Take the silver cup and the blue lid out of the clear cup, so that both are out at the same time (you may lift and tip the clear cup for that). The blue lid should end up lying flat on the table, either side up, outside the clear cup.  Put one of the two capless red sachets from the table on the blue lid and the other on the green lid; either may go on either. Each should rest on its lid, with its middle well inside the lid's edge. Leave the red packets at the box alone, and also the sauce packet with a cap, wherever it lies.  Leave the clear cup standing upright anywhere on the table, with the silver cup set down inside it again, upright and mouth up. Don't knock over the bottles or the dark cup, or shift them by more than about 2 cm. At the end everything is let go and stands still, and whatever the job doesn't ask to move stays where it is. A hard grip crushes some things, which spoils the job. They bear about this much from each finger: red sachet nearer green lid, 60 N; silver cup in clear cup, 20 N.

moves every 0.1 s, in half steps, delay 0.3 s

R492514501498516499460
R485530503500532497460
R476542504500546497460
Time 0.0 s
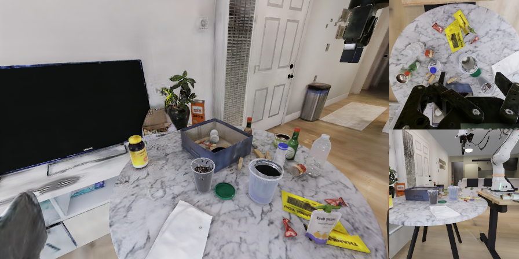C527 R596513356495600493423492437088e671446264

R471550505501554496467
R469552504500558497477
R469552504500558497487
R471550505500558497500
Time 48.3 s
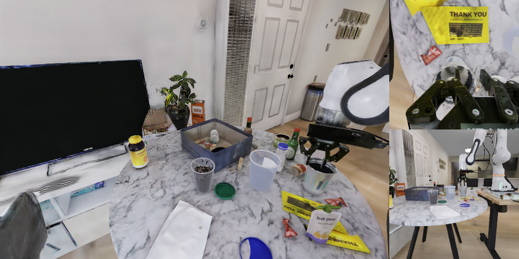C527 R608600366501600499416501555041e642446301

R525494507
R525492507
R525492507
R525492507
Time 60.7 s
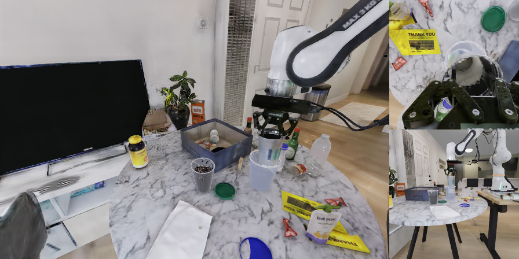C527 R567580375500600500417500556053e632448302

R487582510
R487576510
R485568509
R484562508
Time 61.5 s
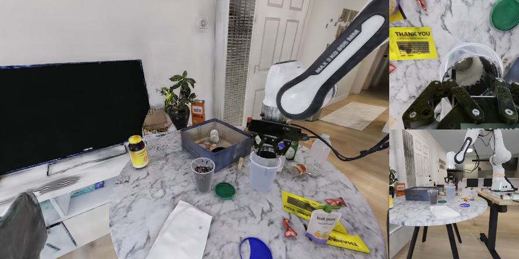C527 R567600376501600500417501556053e622455310

R485534506
R486534505
R486532505
R486528505
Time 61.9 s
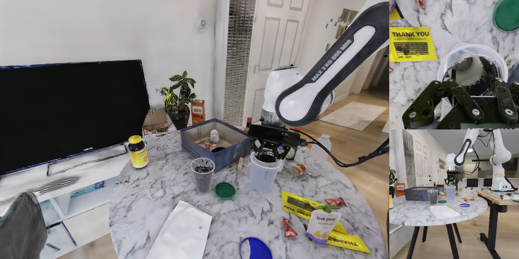C527 R567604376501600500417501556053e620456312

R485522506
R485518506
R485516506
R485516506499498502489
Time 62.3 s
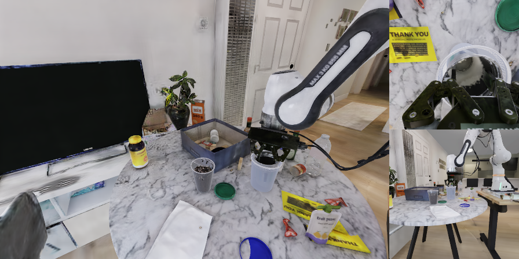C527 R568606376501600500417501556053e618457313

R483516505499498502489
R485516506499500502491
R489512507
R493508505
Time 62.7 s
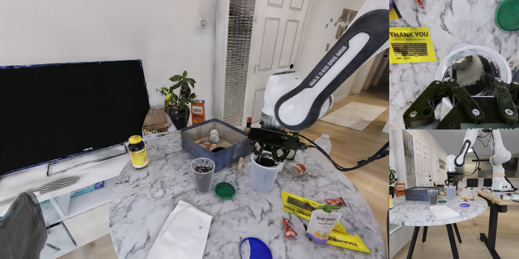C527 R567607376501600500417501556046e618458313

R500500500
R500500500
hold
hold
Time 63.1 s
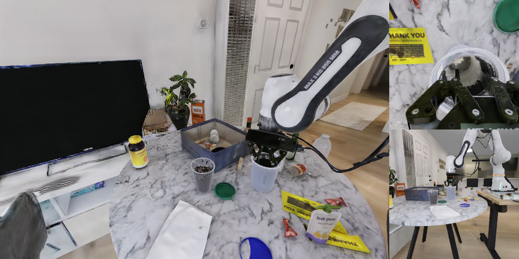C527 R566609376500600499417501556042e617459315

R501454498
R501410498
R519378489500506500522
R540356478498514499522
R574386464500526497519
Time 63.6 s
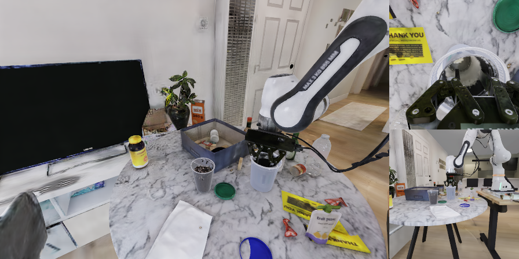C527 R565608377500600500417500556042e618459314

R602428451499534494510
R614468442499536494500
R619490439499538494500
R615496440501540496500
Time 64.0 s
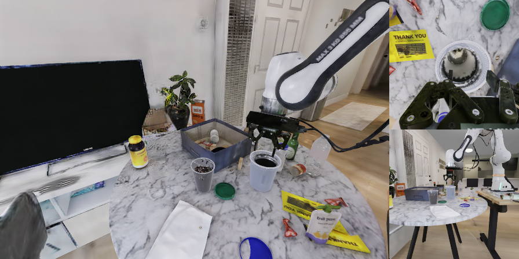C527 R566592378498600500421498561064e625452308

R606494446502540497500
R606492446502540497500
R604490445504542498500
R600490447504540498500
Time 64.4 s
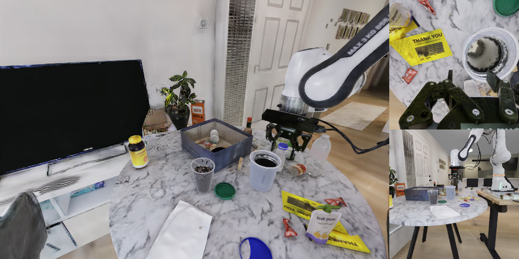C527 R581592372499600498433501575064e634448303

R602492445503540500500
R600496444503540500500
R597498444504540501500
R594512444503538500500
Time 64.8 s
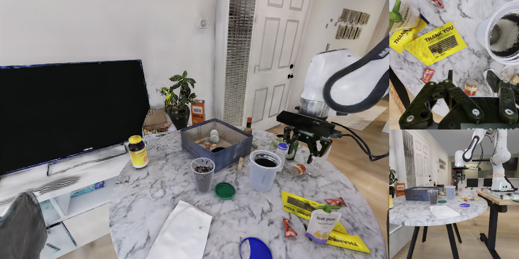C527 R594593367501600498449502586064e641445299

R589526445502536501500
R588536447502534501500
R567530456503526500500
R556542460501522498500
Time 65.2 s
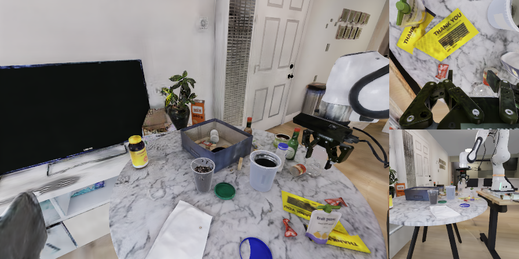C527 R607595361501600499466501594064e647444295

R548554464500520500500
R549568467498518499500
R543564471498516499500
R535564474497512498500
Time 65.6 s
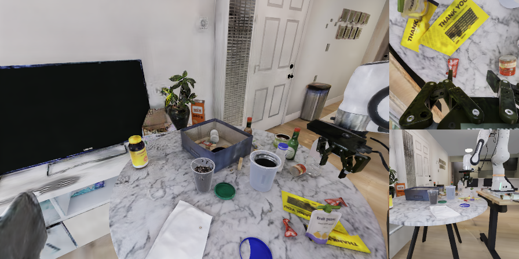C527 R617600357500600499478501598064e648444296

R529558477498508496500
R522552479498506496500
R516544480
R512536484498502499500
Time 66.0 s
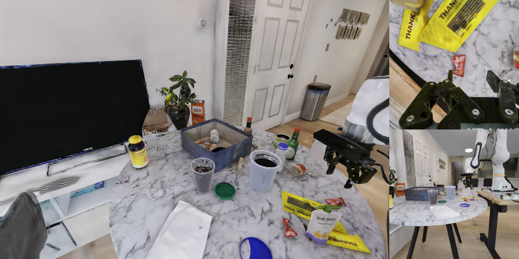C527 R623609354500600499487501599064e642446303

R515528491
R514522495498502499500
R512520497
R511518496498504499500
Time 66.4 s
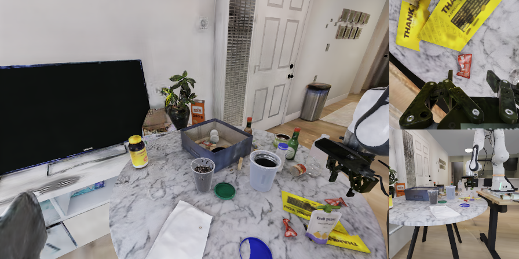C527 R626616351501600498489502599064e636450309

R508518493
R508514493
R507508495
R505504497
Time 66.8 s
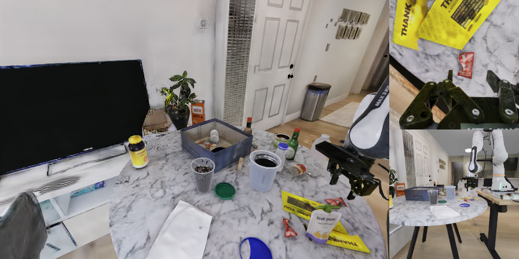C527 R627619351501600498490503600064e635452313

hold
hold
R502498497
R502498497
